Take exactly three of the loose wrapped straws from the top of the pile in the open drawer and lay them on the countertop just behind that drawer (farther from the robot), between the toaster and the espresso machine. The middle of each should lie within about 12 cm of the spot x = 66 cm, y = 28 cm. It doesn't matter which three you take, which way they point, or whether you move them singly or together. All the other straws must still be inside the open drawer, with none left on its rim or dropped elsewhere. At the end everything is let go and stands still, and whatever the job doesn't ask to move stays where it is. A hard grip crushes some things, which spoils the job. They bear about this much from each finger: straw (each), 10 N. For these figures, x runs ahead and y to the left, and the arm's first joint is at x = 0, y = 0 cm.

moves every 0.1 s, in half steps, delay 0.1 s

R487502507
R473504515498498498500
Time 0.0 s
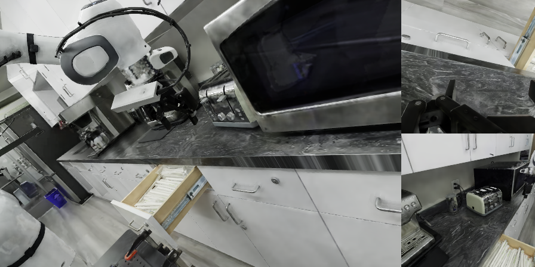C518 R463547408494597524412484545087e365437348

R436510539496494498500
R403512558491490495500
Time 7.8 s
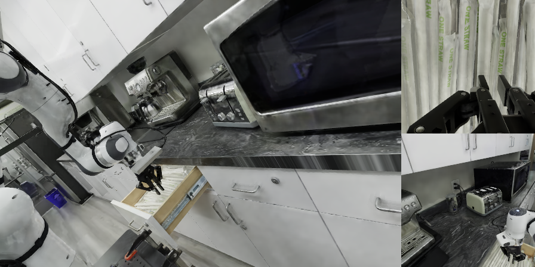C518 R386610466499600500432499427019e376453400

R510534515
R510530517
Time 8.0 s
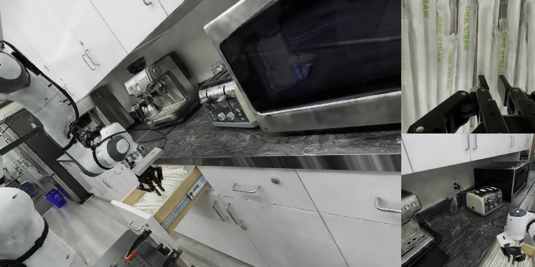C518 R386612466499600500432499427019e376453401

R510524517
R510522517
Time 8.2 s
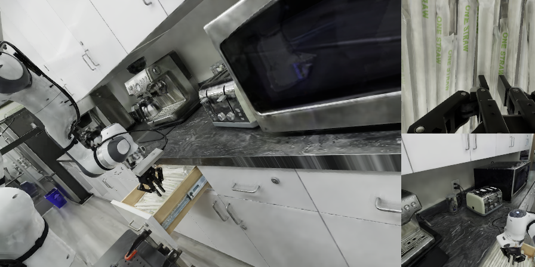C518 R386613466499600500431499427019e376454402

R510520515
R510520515
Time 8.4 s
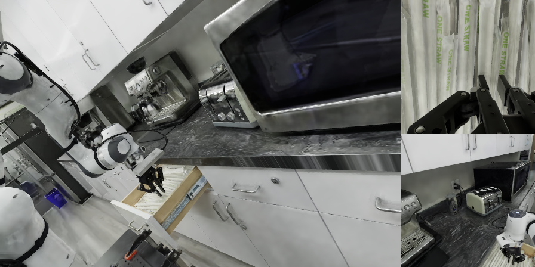C518 R386613466499600500431499427019e376454402

R507518513
R505514510
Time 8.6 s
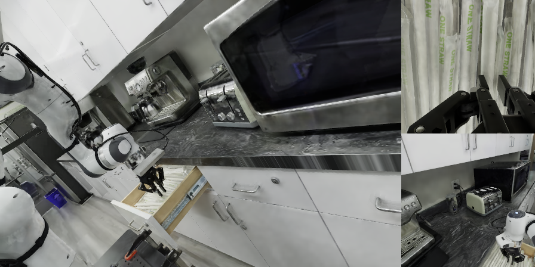C518 R387614467499600500431499427019e376455403

R503508506
hold
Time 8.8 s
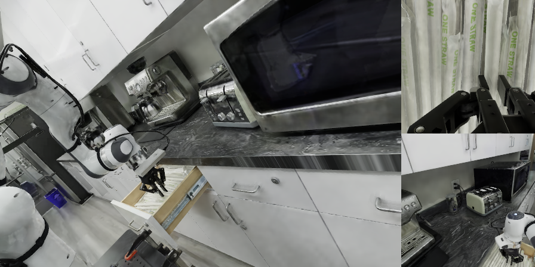C518 R387615468500600499431499428019e377456404

hold
hold
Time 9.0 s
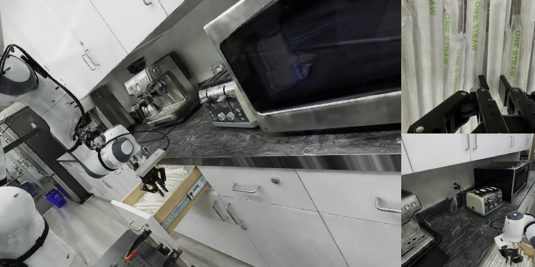C518 R387615468500600500431500428020e377457405

R500498496
R500498496
R500498496
R500498496
R500498496
R500498496
R500498496
R500498496500500500490
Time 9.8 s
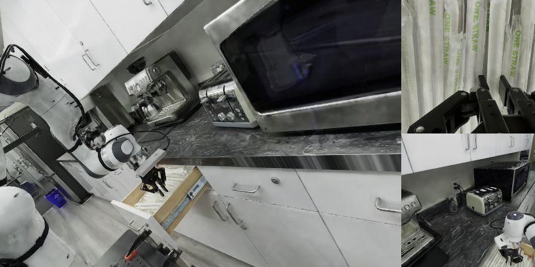C518 R387615468500600500431500428020e377457405

R500498496500500500490
R500498496500500500492
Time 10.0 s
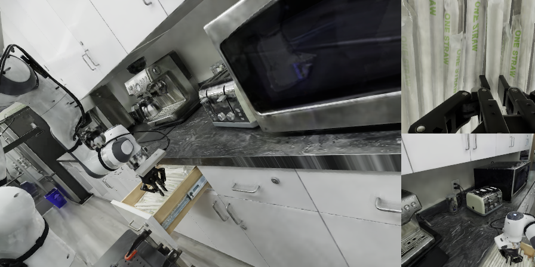C518 R387615468500600500431500428009e377457405

R500498496
hold
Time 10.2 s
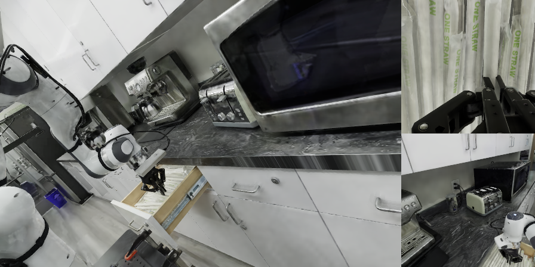C518 R387615468500600500431500428009e377457405

hold
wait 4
R500486498
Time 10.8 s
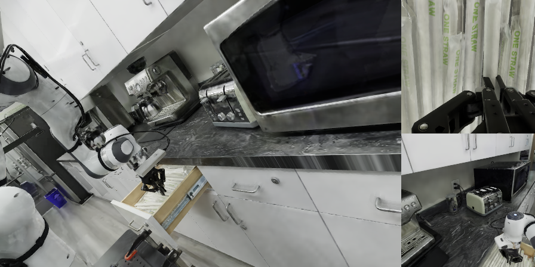C518 R387615468500600500431500428009e377456405

R500474500
R500438502
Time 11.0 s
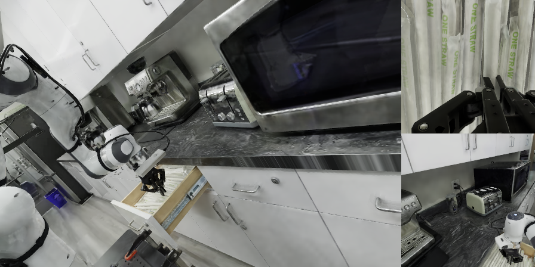C518 R387615468500600499431499428009e377456404

R502406504
R509360511
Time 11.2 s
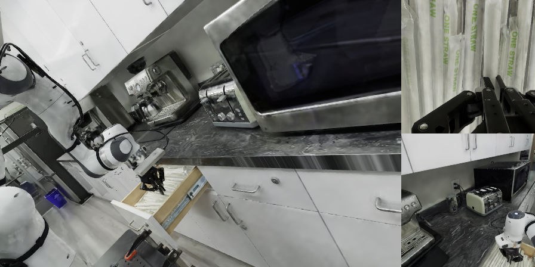C518 R388611468501600500431501428009e376454401

R516326518498502502500
R524322524498502502500
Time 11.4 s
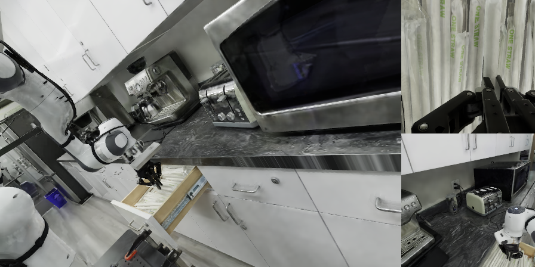C518 R389601470501600500430501428009e373449395

R529334529498502502500
R523376528
